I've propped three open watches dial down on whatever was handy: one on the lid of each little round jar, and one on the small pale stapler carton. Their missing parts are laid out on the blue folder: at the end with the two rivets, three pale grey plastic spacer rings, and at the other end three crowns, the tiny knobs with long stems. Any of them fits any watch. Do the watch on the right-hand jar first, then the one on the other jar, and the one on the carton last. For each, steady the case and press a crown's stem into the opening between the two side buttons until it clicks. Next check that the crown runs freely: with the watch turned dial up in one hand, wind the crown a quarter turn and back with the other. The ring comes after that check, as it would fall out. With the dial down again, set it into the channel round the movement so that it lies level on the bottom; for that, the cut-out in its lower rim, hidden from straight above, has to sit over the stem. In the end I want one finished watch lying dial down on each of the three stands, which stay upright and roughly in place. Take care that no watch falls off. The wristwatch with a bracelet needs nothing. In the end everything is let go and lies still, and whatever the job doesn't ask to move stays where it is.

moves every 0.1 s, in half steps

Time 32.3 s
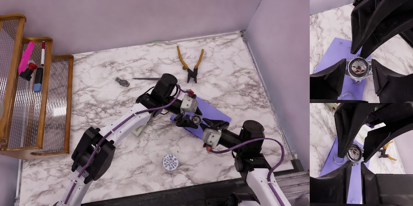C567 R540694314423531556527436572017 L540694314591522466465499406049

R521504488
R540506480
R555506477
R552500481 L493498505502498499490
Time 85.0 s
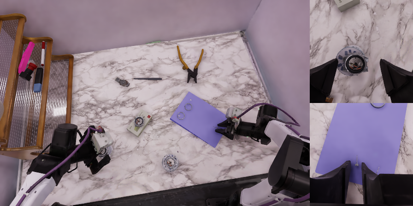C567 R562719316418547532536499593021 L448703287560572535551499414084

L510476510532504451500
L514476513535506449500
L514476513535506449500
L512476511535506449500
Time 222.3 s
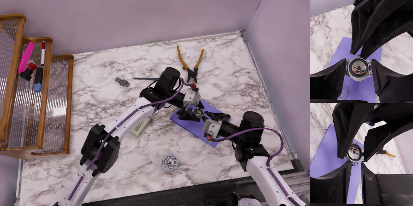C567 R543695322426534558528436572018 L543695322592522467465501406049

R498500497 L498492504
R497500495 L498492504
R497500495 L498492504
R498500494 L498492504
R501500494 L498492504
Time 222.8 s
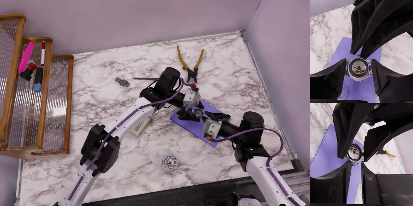C567 R543695322426533558528436572018 L543695321592522466465501406049

R501500494 L498492504
R501498494 L501492504
L499492503
L501492502
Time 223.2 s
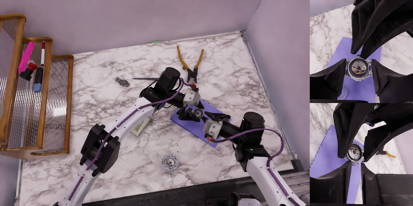C567 R543695321425533558528436572018 L543695321591522466465501406049

L501492502
L501492502
L501492502
L501494502
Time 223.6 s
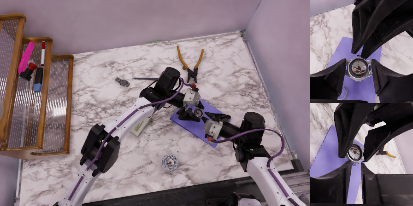C567 R543695321425533558528437572018 L543695321591522466465501406049

L501494502
L501494502
L501494502
L501492502
L501494502
L501494502
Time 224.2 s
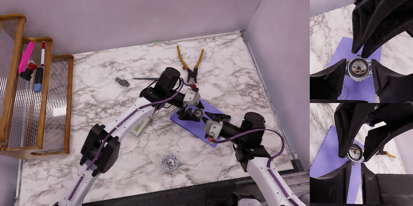C567 R543695321425533557528437572018 L543695321591522466465501406049

L501494502
L501494502
L501494502
L501494502
L501496502
L501496502
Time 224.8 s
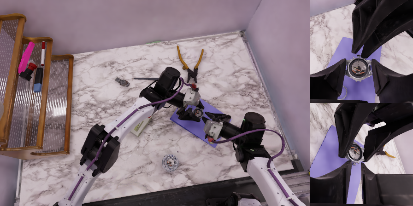C567 R543695321425532557527436572018 L543695321591522466465501406049

L501496502
L501496502
L501496502
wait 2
R504504499 L501496502
R511504498
R526504492
R536504485
R543494485 L494506499500500500490
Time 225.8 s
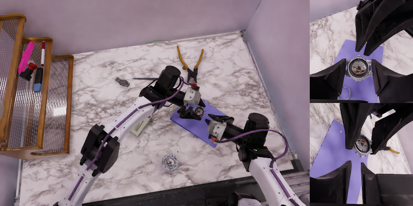C567 R548697319426535558530440574018 L543692322592521467465504406049

R540488484508494497500 L491508497501500502490
R528480488511492498500 L484496499511500495490
R520476494513492498500 L478488500520502491490
R498454508516492499500 L469474504530502484490
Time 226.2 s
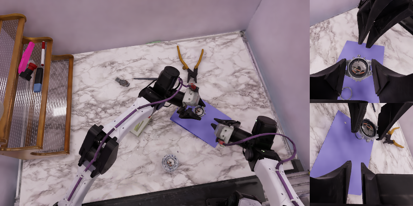C567 R553699316426537556530443576018 L543691322592520467465511407049

R484436519516492499500 L464462511541502479490
R475420527516492499500 L459462514545502477490
R470416530514494500500 L459464514546502475490
R473422528511496502500 L462468512548502474490
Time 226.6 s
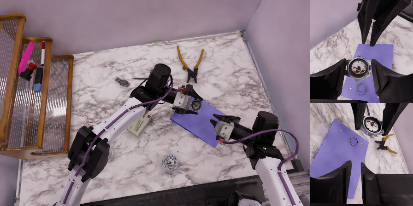C567 R550692318424534555527440575018 L538682324595516472468536412049

R478430528507498503500 L464474511547504477490
R480430528505500504500 L464474508547504477490
R480428528505500504500 L464472511550502478490
R479430526503500505500 L461474507548502479490
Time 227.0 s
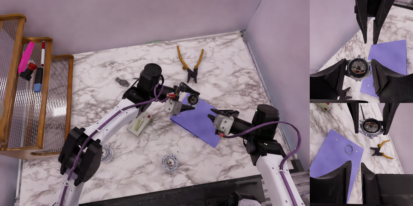C567 R547685320422533553526440576018 L534676326596511474473558423049

R481432525503500505500 L462474509548500479490
R482432527502500506500 L465474509548500479490
R482434527500500507500 L465478509548500479490
R479436526501498509500 L465480509550498480490
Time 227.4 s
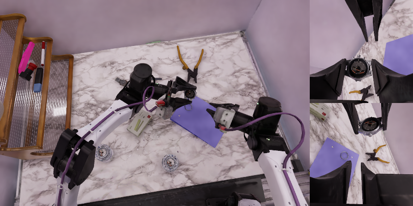C567 R544676323420531552527442577018 L530668328597505476481578441049

R478436525500496510500 L464482511548498481490
R475436524500496510500 L464480511548496481490
R474432523501494512500 L464478511548496481490
R470430520502492513500 L465482509549496483490
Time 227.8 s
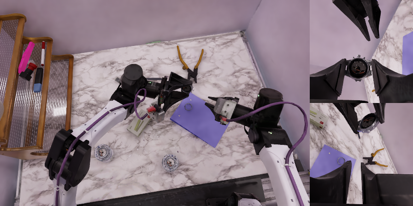C567 R541669326418529550529445578018 L526662330597500478491593464049

R469430519500490514500 L465484509549496483490
R466430518500490514500 L466484511547494484490
R466430518500490514500 L466486511547492484490
R465430517500490514500 L466488514545492484490
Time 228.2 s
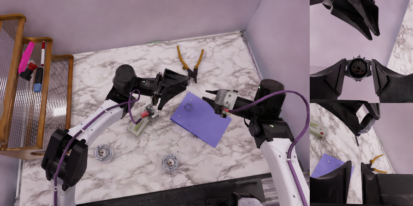C567 R537661328415525546529449581018 L521654331597496478503600493049

R464430518500490514500 L467488513546492483490
R462430519500490514500 L467488516546492485490
R461430517500490514500 L468492517546490485490
R462432519501490516500 L469496519544490486490
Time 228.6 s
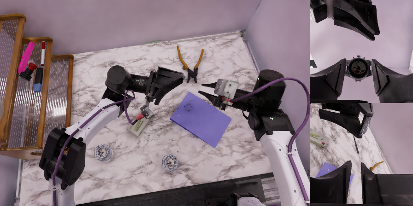C567 R533654330412521542529454584018 L517648332597492478513597521049

R462430519501490516500 L470494520545490484490
R460430520503490515500 L472494522545488484490
R460424523506490515500 L474496525545488484490
R459422521509490516500 L477498530543488485490
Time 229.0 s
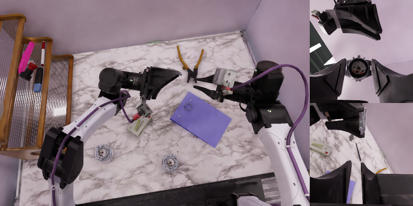C567 R528649332409518538528459587018 L513642331597489478520588543049

R459422521509492516500 L479502534543488485490
R459424521510492515500 L480514538541488486490
R459424521510492515500 L482522541539488485490
R462424522510492515500 L484526543537488487490
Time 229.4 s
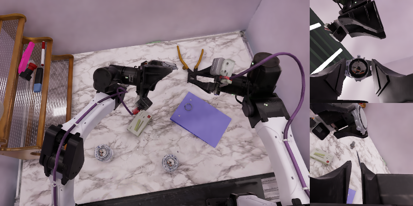C567 R523642335407513534527464589018 L509634332596486476527567569049

R460426520510494515500 L484522543537488487490
R462428519509494513500 L482520541537488487490
R463428516511494512500 L482518541537488484490
R465430517511494512500 L484520543537488484490
